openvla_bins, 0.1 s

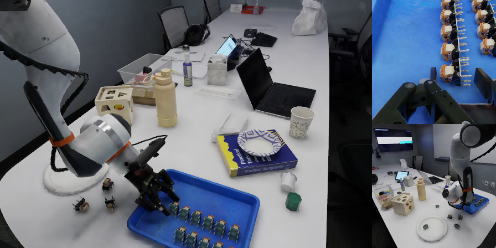R -42 244 735, 71 71 3, -41 45 -79, 54. Camera 641, -4 -83 -56

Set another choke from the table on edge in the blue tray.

124 118 124 129 129 130 155
